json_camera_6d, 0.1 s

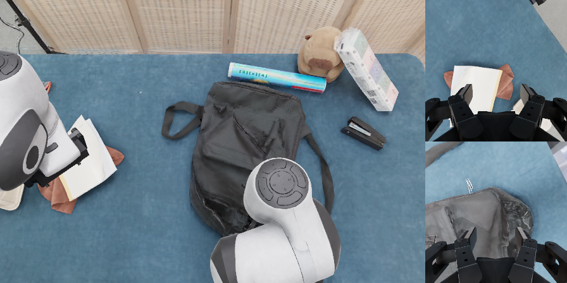R 109 154 728, 6 30 95, -52 83 -23, 55. L -325 62 681, -15 49 86, -69 57 -44, 68. Camera 884, 0 -36 -93
{"right": {"position": [0.109, 0.154, 0.728], "rotation": [0.855, 0.476, -0.205, -0.515, 0.825, -0.233], "gripper": 0.055}, "left": {"position": [-0.325, 0.062, 0.681], "rotation": [0.708, 0.660, -0.251, -0.691, 0.573, -0.441], "gripper": 0.068}}

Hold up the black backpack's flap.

{"right": {"position": [0.103, 0.158, 0.734], "rotation": [0.847, 0.489, -0.210, -0.528, 0.817, -0.230], "gripper": 0.055}, "left": {"position": [-0.329, 0.063, 0.685], "rotation": [0.689, 0.677, -0.258, -0.707, 0.550, -0.444], "gripper": 0.068}}
